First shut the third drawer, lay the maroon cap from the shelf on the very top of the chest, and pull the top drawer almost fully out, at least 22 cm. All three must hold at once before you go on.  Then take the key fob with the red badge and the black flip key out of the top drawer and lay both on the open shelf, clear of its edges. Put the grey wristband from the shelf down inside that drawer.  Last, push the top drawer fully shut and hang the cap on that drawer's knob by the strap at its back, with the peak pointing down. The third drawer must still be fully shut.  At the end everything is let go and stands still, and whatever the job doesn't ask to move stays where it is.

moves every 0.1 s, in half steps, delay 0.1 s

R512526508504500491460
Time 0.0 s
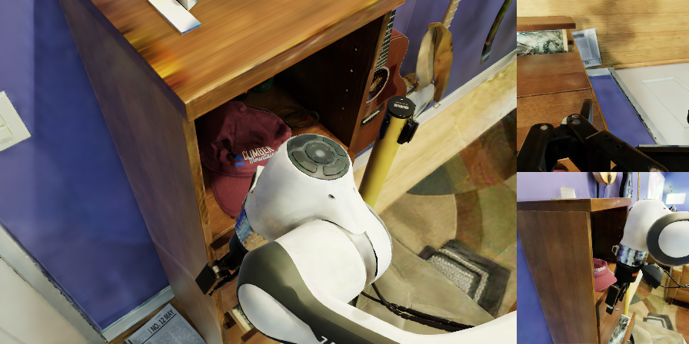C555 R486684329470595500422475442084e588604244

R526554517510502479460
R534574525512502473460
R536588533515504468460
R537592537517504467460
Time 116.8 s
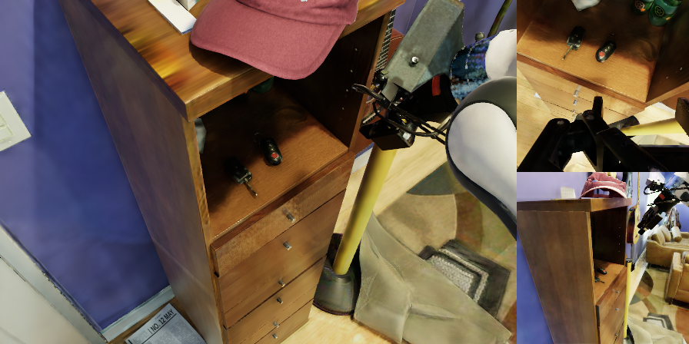C555 R541626372457579544556485582067e589606229

R522354505494502518500
R519352510494502520500
R514352515494502520500
R500350518495502522500
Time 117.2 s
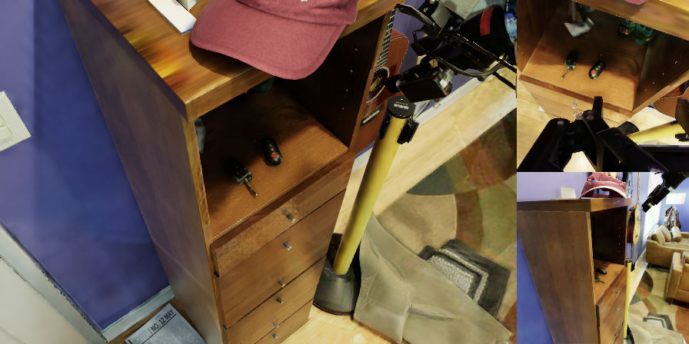C555 R544604373453575546560489580067e589605234

R489350523495502524500
R460358532495504526500
R439366538496504528500
R415378543498506529500
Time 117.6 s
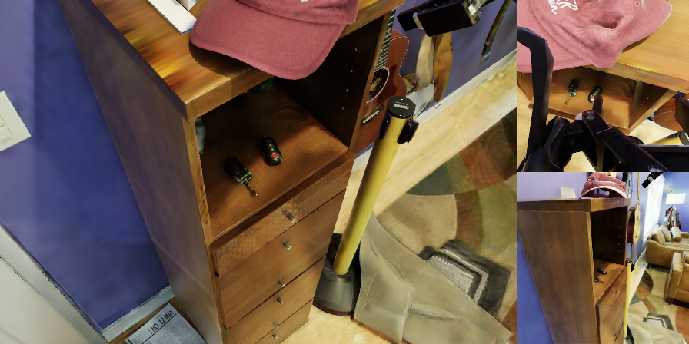C555 R541583378447569549564495577067e588604245

R397386545499506531500
R419420530497502523500
R447446518500500516500
R475466508498498511500
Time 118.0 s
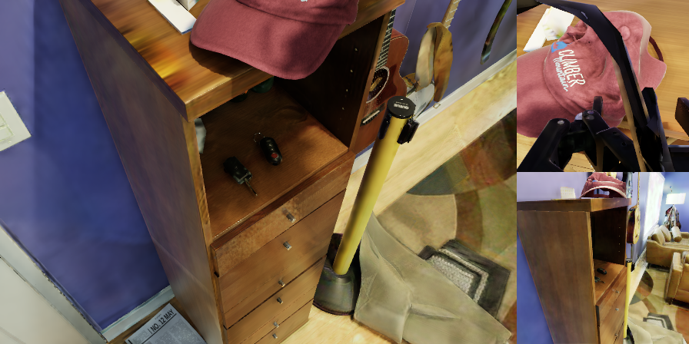C555 R530572384442564550567502574067e585604256

R489476498500498508500
R492478492499498506500
R493482487499496506500
R495486487
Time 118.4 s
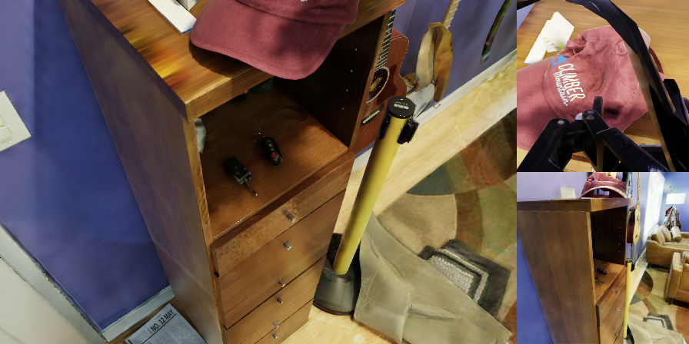C555 R529570385440562551567504574067e585604258

R498494490
R501502494
R501504496
R502504498
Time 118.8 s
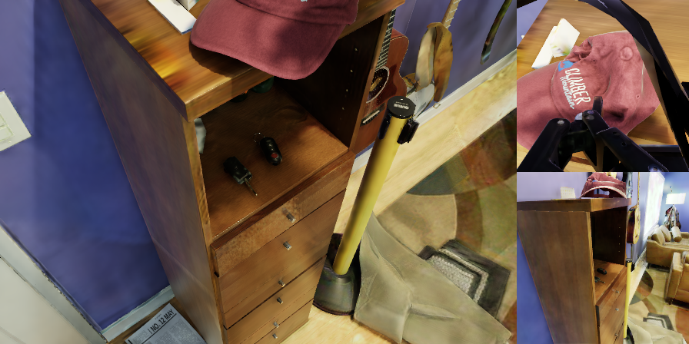C555 R528569384439562550566505575067e585604258

hold
hold
hold
hold
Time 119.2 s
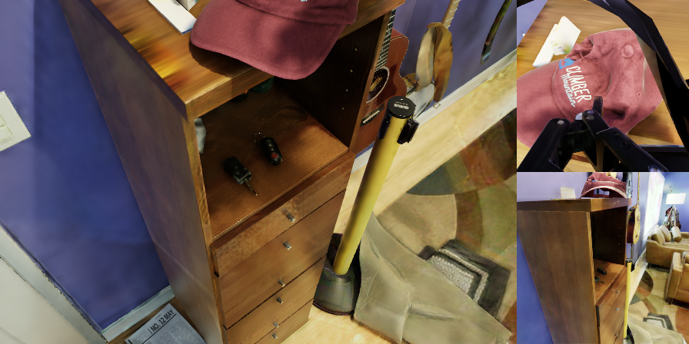C555 R528570384439562549566505575067e584604259

R481514515
R461528529500502500500
R446538543
R437544555502506500500
R439546557504508499500
R444546553503508497500
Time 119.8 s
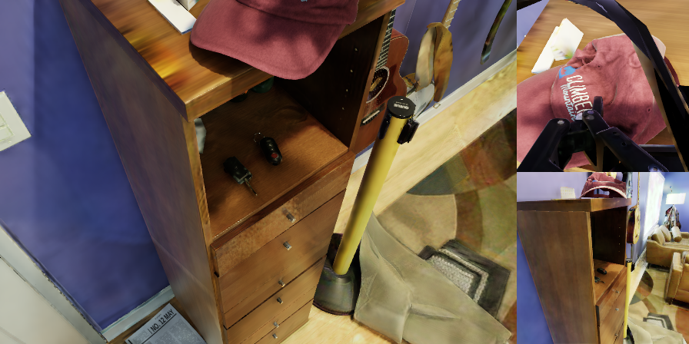C555 R520575389438562548565507576067e583605262

R456538543503508497500
R467530536503508497500
R476522530505508497500
R479520527505508497500
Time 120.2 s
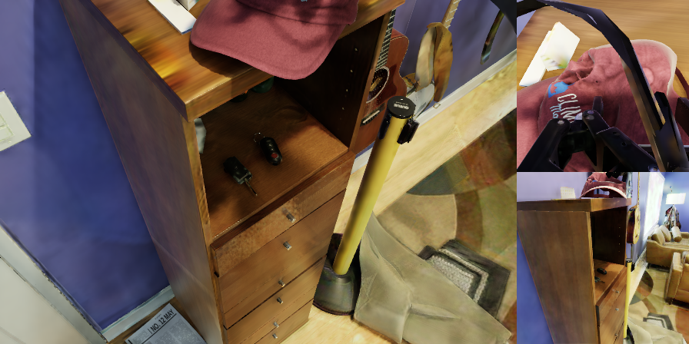C555 R513580395438562548565507575067e581606266

R486514520505506497500
R493508514505506497500
R498504509505506497500
R501502506505506497500
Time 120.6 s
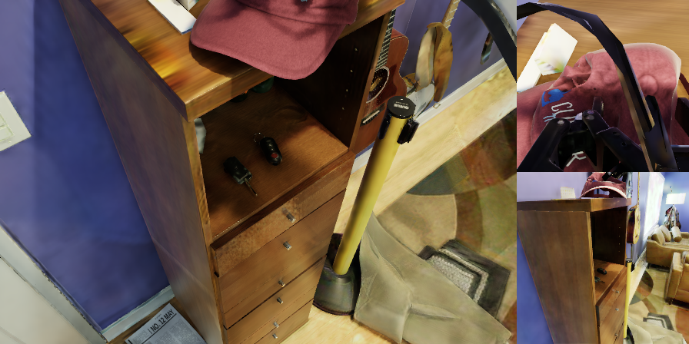C555 R511582397438562548565507575067e580606267

R501500506505506497460
R501500506505506497460
R501502504503506497460
R500504500502504498460
